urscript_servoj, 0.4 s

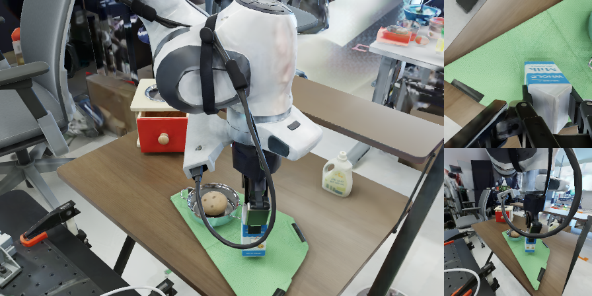R joints 20 29 -33 -127 30 150 8, 525 -142 85, 0 0 -100, 69 72 0, 37. Camera 132 -454 568, 59 58 -57, 70 -72 0
servoj([0.3513, 0.5128, -0.5800, -2.2136, 0.5240, 2.6122, 0.1405])
rq_move(149)

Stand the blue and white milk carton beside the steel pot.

servoj([0.3381, 0.5274, -0.5685, -2.1992, 0.5307, 2.6174, 0.1213])
rq_move(254)
